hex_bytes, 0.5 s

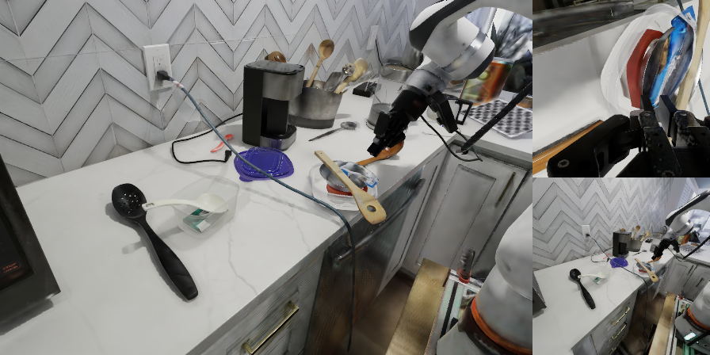R 298 349 721, -55 77 -32, -64 -64 -42, 12. Camera 462, 3 53 85, 100 -5 0

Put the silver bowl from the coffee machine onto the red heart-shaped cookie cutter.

8BB89F5737FD808809596
